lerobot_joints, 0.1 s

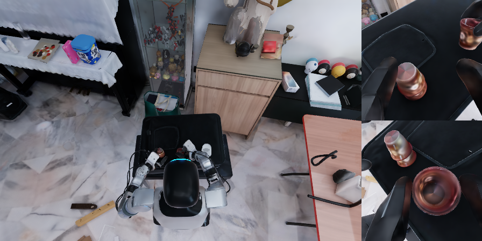R joints -23 -12 16 3 9 42 34, 314 -3 777, 46 69 -57, 74 -65 -18, 48. L joints 3 35 -15 -3 -16 2 -19, 296 114 792, 76 -53 -38, -60 -79 -11, 59. Camera -134 -16 1846, 53 1 -85, -1 -100 -2
{"right_j1.pos": -23.0, "right_j2.pos": -12.0, "right_j3.pos": 15.9, "right_j4.pos": 3.2, "right_j5.pos": 8.9, "right_j6.pos": 41.8, "right_j7.pos": 34.1, "right_grip.pos": 70, "left_j1.pos": 2.7, "left_j2.pos": 35.4, "left_j3.pos": -15.2, "left_j4.pos": -3.5, "left_j5.pos": -16.0, "left_j6.pos": 1.9, "left_j7.pos": -18.6, "left_grip.pos": 85}

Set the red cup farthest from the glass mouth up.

{"right_j1.pos": -24.4, "right_j2.pos": -13.2, "right_j3.pos": 17.9, "right_j4.pos": 1.1, "right_j5.pos": 6.6, "right_j6.pos": 46.1, "right_j7.pos": 32.2, "right_grip.pos": 53, "left_j1.pos": 4.3, "left_j2.pos": 33.3, "left_j3.pos": -14.2, "left_j4.pos": -3.5, "left_j5.pos": -17.4, "left_j6.pos": 3.6, "left_j7.pos": -15.6, "left_grip.pos": 86}
